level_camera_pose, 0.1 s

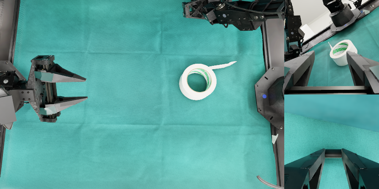R 212 785 487, -11 76 64, 98 -4 22, 21. L -129 570 126, 100 0 -2, -2 56 -83, 40. Camera 814, 2 98 20, 100 -2 0
R553696372489576564598496522021 L468643281600500498498556417040

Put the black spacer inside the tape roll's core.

R551685363487577562597499522000
